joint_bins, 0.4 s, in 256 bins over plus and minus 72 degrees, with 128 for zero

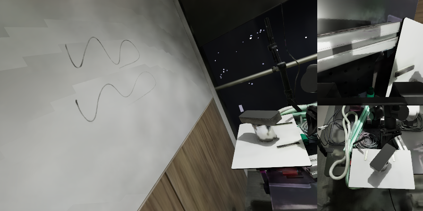R joints 31 43 23 -43 9 -70, 180 31 46, 46 10 -88, 87 14 47, 27. Camera 237 611 413, 60 -78 -16, -75 -49 -44

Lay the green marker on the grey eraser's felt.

125 133 124 138 125 124 92
